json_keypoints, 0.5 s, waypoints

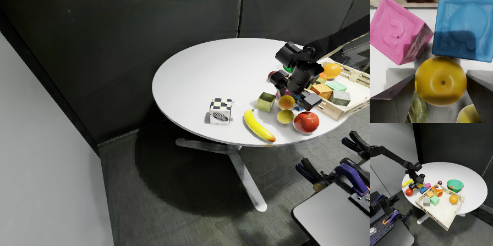R 416 -27 46, 23 -21 -95, -97 -10 -21, 55. Camera 42 543 527, 68 -22 -70, -41 -91 -10
{"arm": {"points": [389.0, -1.8, 159.7, 452.7, -23.1, 53.3, 379.4, -30.9, 37.7]}}

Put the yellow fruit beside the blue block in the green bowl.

{"arm": {"points": [406.9, -15.9, 241.3, 456.6, -38.3, 133.0, 422.8, -44.8, 124.6]}}
